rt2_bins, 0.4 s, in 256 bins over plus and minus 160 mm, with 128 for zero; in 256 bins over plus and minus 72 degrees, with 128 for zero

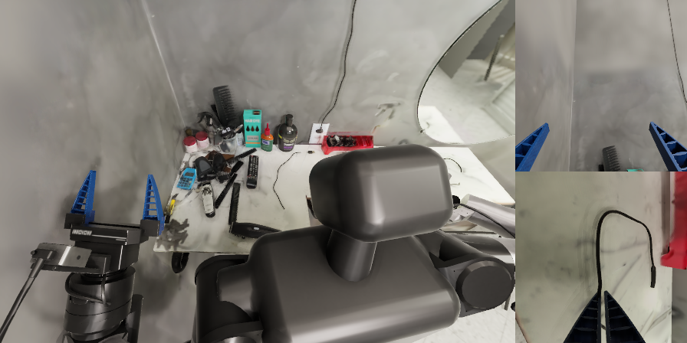R 353 -396 29, 65 -14 -75, 70 -29 66, 3. L 185 363 427, 79 -21 57, -26 -97 0, 101. Camera -78 165 722, 63 -10 -77, -17 -99 0

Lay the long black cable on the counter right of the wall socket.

0 128 128 128 128 128 128 195 128 128 128 128 128 128 0
